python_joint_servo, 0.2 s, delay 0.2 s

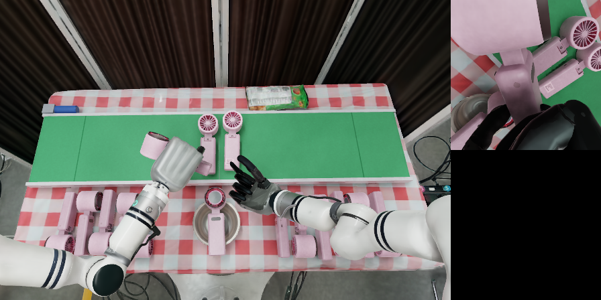R joints 87 -69 -14 -99 -68 26 -176, 444 -25 210, 91 35 20, 12 24 -96, 65, tips -33 88 123, -47 140 135, -42 84 79, -49 82 58, -69 84 49. L joints -57 -81 -12 -113 41 72 76, 444 92 200, 21 -24 -95, 77 -55 31, 30, tips 15 97 113, 36 122 138, 40 86 94, 46 86 65, 62 90 52. Camera 209 -6 889, 37 1 -93, 3 -100 0
right.servo_j([1.525, -1.201, -0.248, -1.726, -1.183, 0.445, -3.070])
right.gripper.move(0.065)
right.move_thumb(-0.033, 0.088, 0.123)
right.move_index(-0.047, 0.140, 0.135)
right.move_middle(-0.042, 0.084, 0.079)
right.move_ring(-0.049, 0.082, 0.058)
right.move_little(-0.069, 0.084, 0.049)
left.servo_j([-1.000, -1.409, -0.206, -1.972, 0.710, 1.248, 1.324])
left.gripper.move(0.030)
left.move_thumb(0.015, 0.097, 0.113)
left.move_index(0.036, 0.122, 0.138)
left.move_middle(0.040, 0.086, 0.094)
left.move_ring(0.046, 0.086, 0.065)
left.move_little(0.062, 0.090, 0.052)

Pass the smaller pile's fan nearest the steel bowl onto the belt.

right.servo_j([1.647, -1.267, -0.396, -1.645, -1.030, 0.507, -3.385])
right.gripper.move(0.071)
right.move_thumb(-0.033, 0.089, 0.122)
right.move_index(-0.047, 0.139, 0.135)
left.servo_j([-1.363, -1.533, -0.626, -1.759, -0.106, 1.365, 1.555])
left.gripper.move(0.009)
left.move_index(0.036, 0.121, 0.138)
